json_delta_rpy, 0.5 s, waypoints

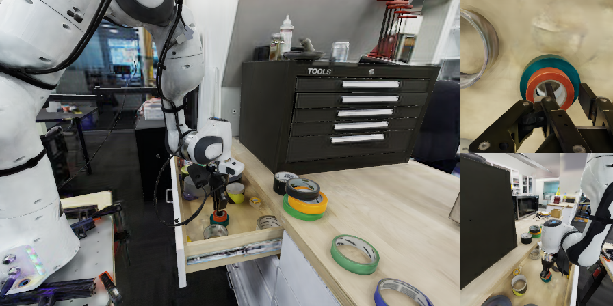R 479 99 -111, -1 -1 -100, 11 99 -1, 29. Camera 180 -539 388, 44 82 -36, 88 -47 2

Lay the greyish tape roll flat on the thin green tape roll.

{"arm": {"position": {"x": -8.6, "y": -3.3, "z": 24.2}, "rotation": {"roll": 0.5, "pitch": -0.4, "yaw": 0.1}}}
